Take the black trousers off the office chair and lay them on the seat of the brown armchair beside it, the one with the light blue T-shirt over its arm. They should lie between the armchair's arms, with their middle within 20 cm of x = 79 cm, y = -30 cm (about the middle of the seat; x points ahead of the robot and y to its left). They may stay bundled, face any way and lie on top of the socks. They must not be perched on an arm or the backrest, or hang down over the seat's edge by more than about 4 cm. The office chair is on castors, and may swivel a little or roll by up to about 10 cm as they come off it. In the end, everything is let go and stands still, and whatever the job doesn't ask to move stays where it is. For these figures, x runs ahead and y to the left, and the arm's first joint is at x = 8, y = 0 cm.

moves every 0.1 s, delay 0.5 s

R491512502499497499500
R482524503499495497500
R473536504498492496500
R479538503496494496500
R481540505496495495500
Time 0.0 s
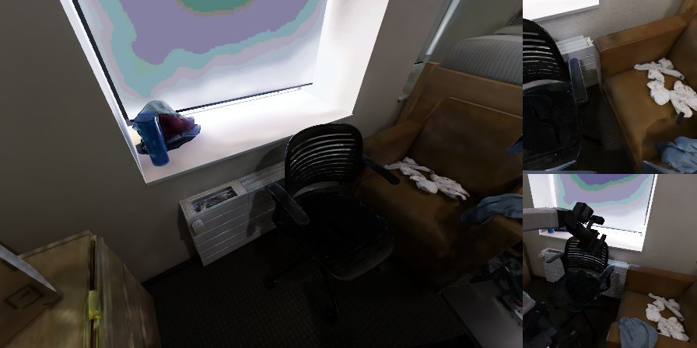C542 R697589381488566574599500517073

R481538507498495495500
R476542507498493494500
R480537505498494495500
R482537505498494494500
R481537506499494494500
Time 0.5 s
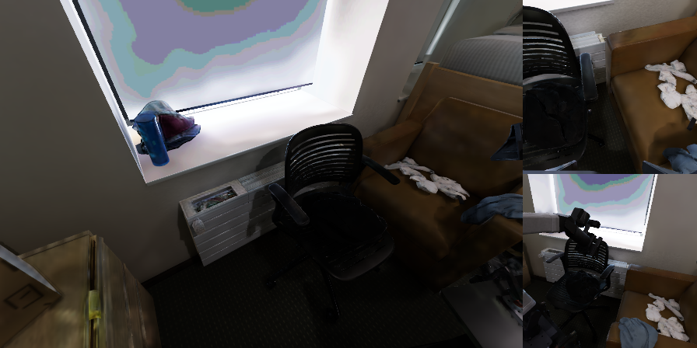C542 R688597382483567573597498525073

R476542506499492494500
R481538503498494494500
R482539503498494494500
R481538505499494494500
R477543505499492494500
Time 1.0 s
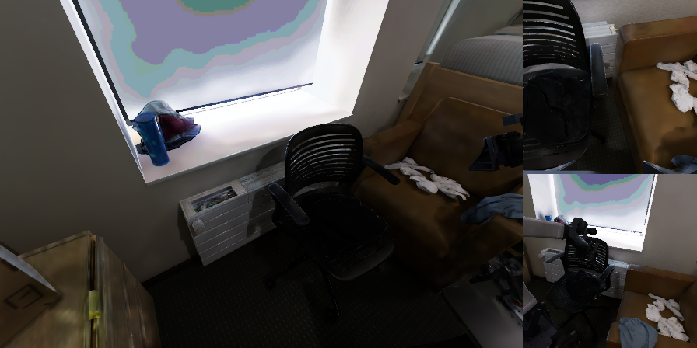C542 R679608384479568570594494533073

R483539502498494494500
R483539501498494494500
R481537503498493494500
R477542504498492494500
R482537502498493494500
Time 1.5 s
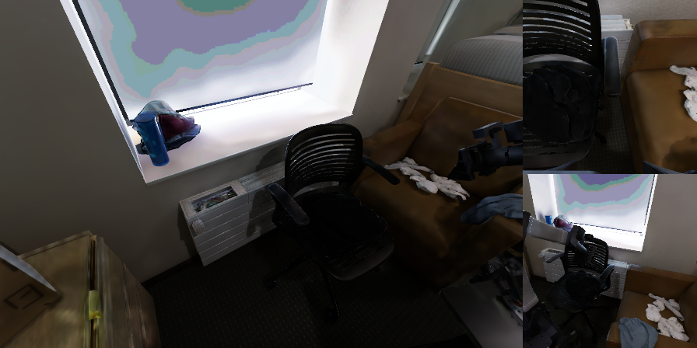C542 R669621387476570567590490543073

R481533504499493495500
R478530507501493496500
R473534509501492495500
R478529506500493496500
R478530505500493495500
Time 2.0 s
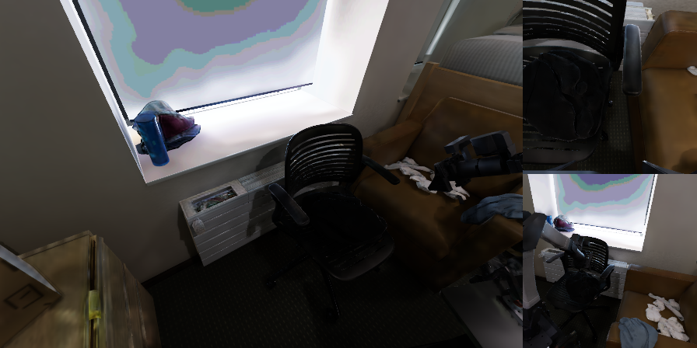C542 R661636387474575561585487551073

R477530507501493496500
R473535508500491495500
R479531504500493495500
R480532503499493495500
R479533503499492495500
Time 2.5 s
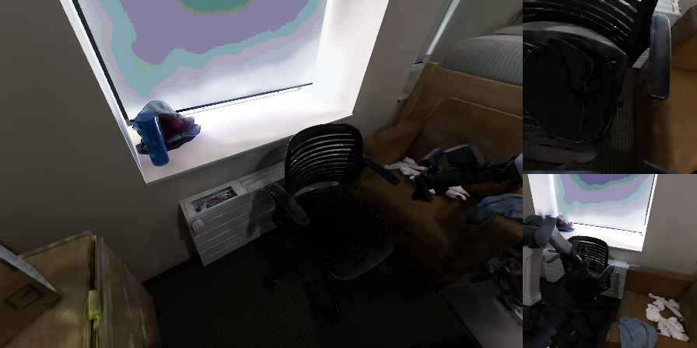C542 R653647389472577557580485559073

R475537505499491495500
R480534502499492495500
R484531499498493495500
R486527499499494496500
R487525500499494496500
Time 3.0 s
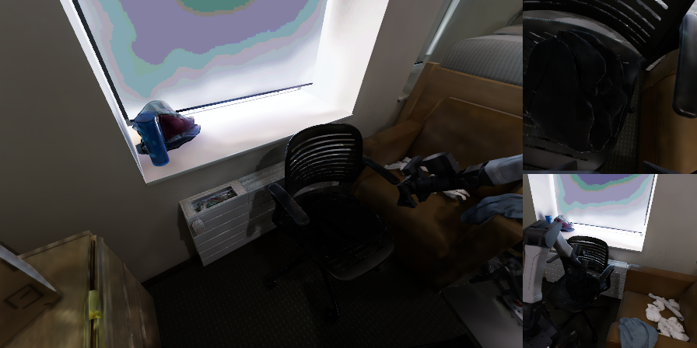C542 R643658392470578554573482566073

R489524498498495496500
R492523496498495496500
R494521496498496496500
R497520495498496496500
R497520495497496496500
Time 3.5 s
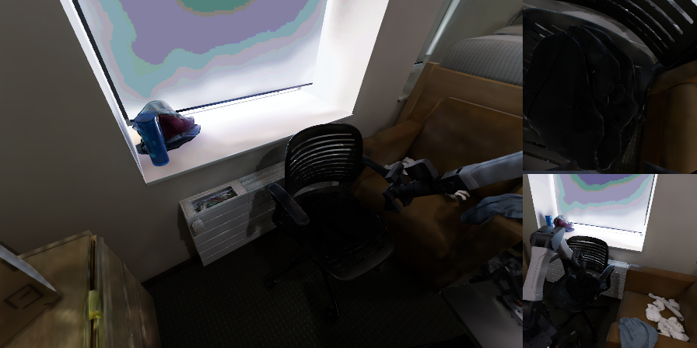C542 R635667394469580552567480571073

R497519494497496496500
R497520494497496496500
R499519492497497496500
R501518491497497496500
R503516491496498497500
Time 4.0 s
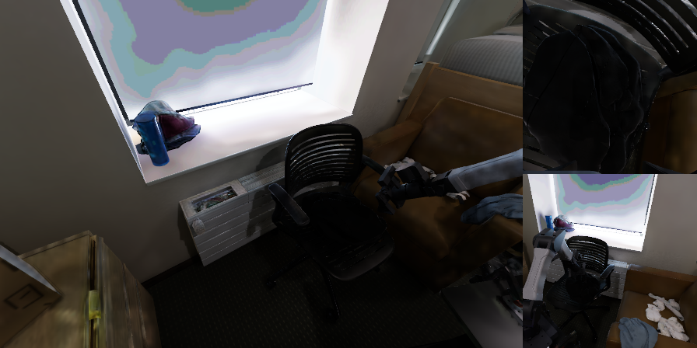C542 R632671395469580551565479573073

R503514492497498497500
R503514492497498497500
R504514492497498497500
R504512493497499497500
R502508494498499498500
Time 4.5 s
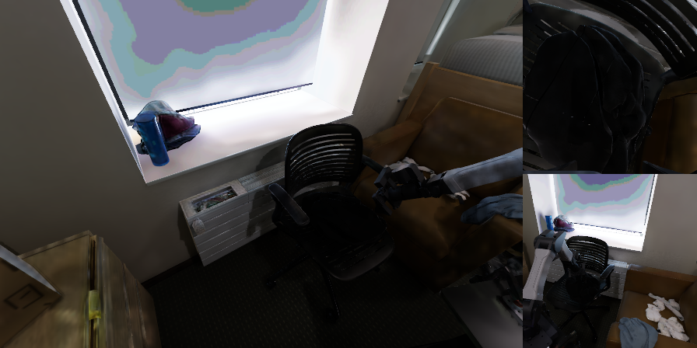C542 R630672396468580551563478574073

R501504496
R501501498
hold
hold
hold
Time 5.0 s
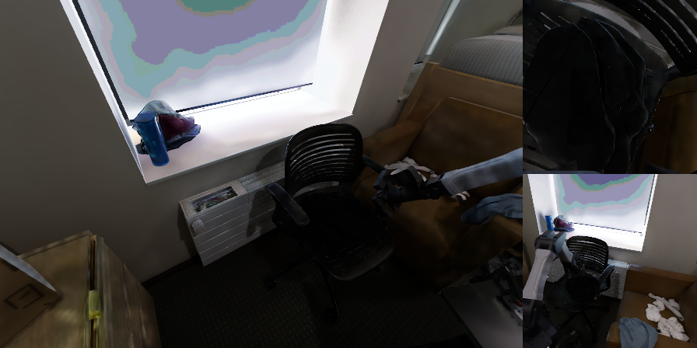C542 R631676394470582549562478575073

R496511505
R492521510
R488529515
R487532517
R487527517
R488521517
R491516514
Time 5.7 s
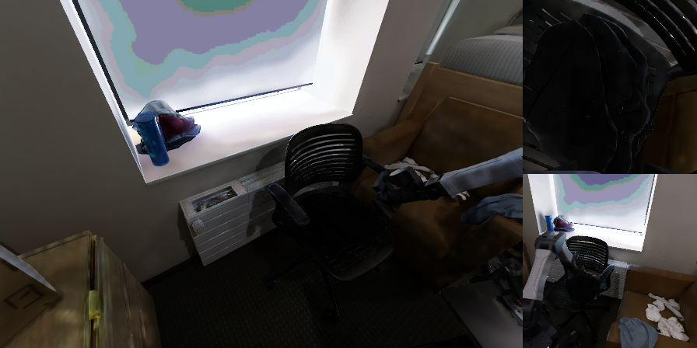C542 R630678395470582549562478576073

R495509510
R496508508
R495506509
R493507511
R492506512
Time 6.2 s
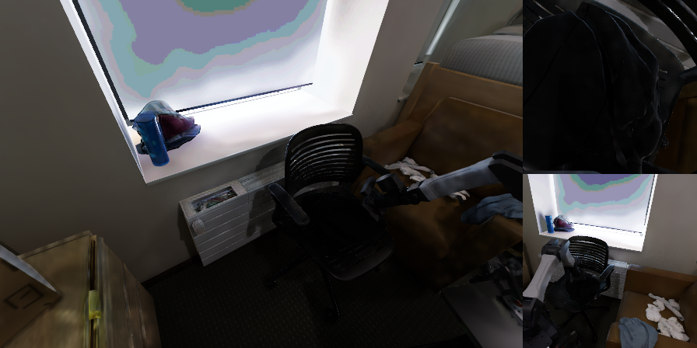C542 R625690401470582548561478576073

R491505513503499503500
R490505514504499503500
R489505515504499504500
R488505514504498504500
R489505512504498505500
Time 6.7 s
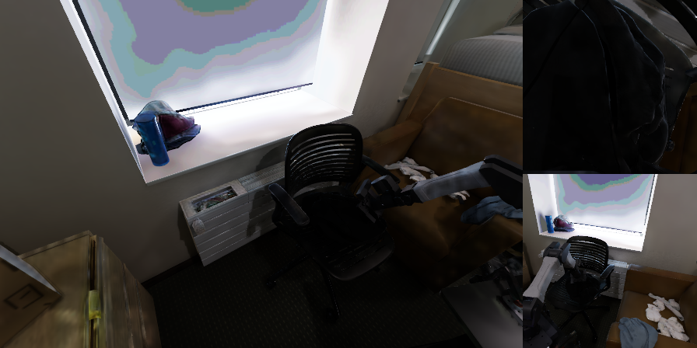C542 R625694401472585545561479576073

R490504509504498505500
R491504508503498505500
R491503508503498505500
R492503508503498505500
R491502507503498505500
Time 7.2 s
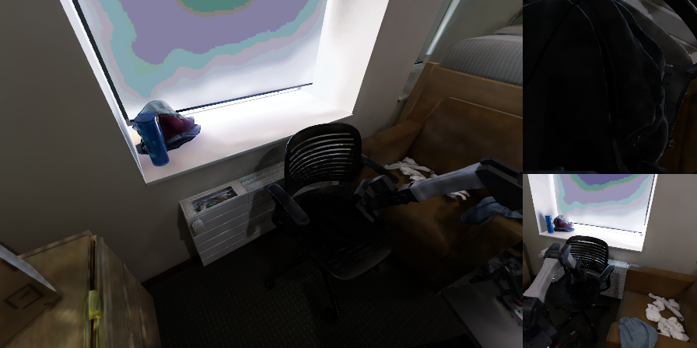C542 R624695403474585546561478576073

R491502507503498505500
R491502506503499505500
R491502506503499505500
R491502506503499505500
R492502507503499505500
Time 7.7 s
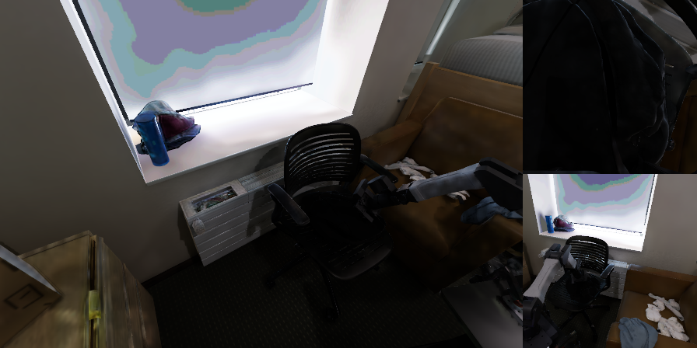C542 R624696403473585546561478576073

R492502507503499505500
R492502507503499505500
R491502506503499505500
R491502506503499505500
R491502506503499505460
R492502507503499505460
R492502507503498505460
R491502504502497505460
R492502502501497504460
R492503499500497503460
R491502497500496503460
R492502496499497502460
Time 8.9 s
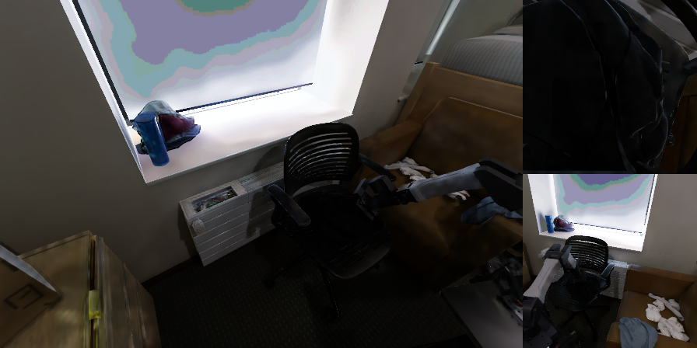C542 R624696405473584548562477575051

R492502496499497502490
R492489494499497502490
R493476493499497502490
R494463492499497502490
R495451491499497502490
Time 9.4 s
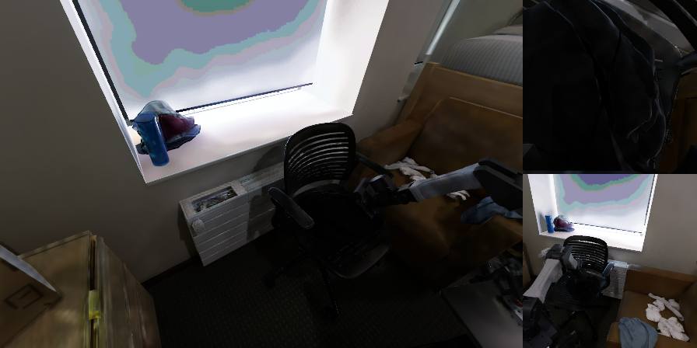C542 R625696406473582550563476574048

R495440492499497502460
R495433494500498501460
R497443496501499500460
R499456497501500499460
R502468499501501498460
